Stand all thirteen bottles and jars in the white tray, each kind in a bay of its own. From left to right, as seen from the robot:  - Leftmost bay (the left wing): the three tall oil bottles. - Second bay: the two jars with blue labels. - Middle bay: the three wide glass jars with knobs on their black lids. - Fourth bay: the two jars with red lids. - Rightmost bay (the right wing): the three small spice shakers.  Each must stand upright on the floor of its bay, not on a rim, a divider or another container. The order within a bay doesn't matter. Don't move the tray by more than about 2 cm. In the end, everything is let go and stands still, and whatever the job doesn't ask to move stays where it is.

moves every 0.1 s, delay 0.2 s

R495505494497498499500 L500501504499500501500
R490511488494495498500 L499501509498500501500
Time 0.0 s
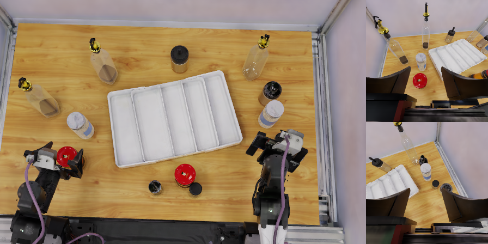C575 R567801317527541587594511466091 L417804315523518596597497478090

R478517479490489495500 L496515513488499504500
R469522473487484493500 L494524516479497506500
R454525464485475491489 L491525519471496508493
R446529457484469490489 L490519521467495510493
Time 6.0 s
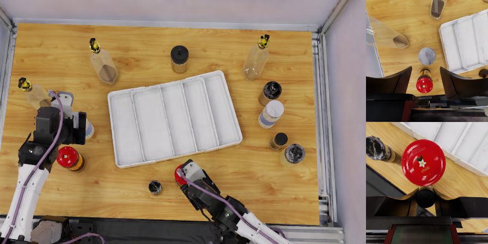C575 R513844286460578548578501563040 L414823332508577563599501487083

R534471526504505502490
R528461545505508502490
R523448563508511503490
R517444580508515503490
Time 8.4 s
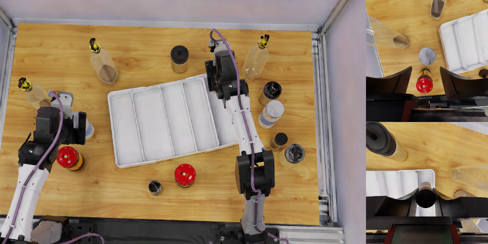C575 R531837377487579559598501520040 L414823332508577563599501487083

R498489505504501501490
R498492503
R499494502
R499495502
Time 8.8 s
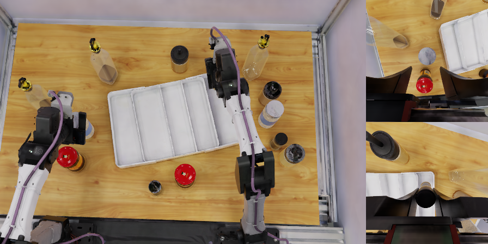C575 R530834379487578562598501519040 L414823332508577563599501487083

R500495502
R500495502
R501495501
R501496500
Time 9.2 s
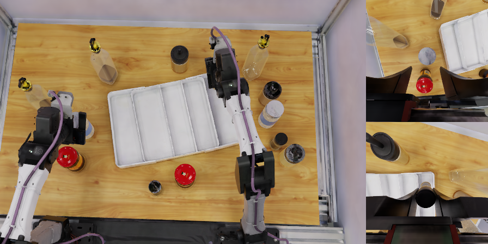C575 R530834379487577562598502519040 L414823332508577563599501487083

R501497500
R500497499
R500497499
R500498499
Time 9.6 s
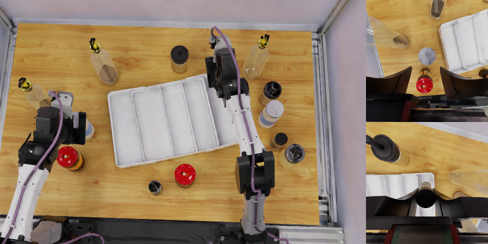C575 R530834380487577563598502518040 L414823332508577563599501487083

R500498499
R500498499
R500498499
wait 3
R501502499
R500502499
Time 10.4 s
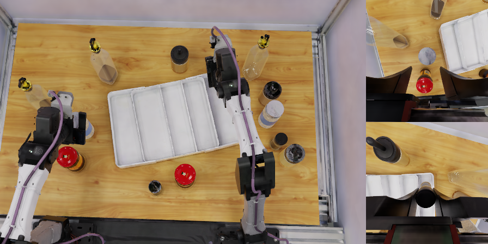C575 R530833380487576564598502518040 L414823332508577563599501487083

R499508500 L503506505501501499500
R497514502501500500490 L505512509502501499500
R497523501 L508523514503500499500
R495529500501499500490 L510533516
R495533499 L508539517
R496535501501499500490 L507540518
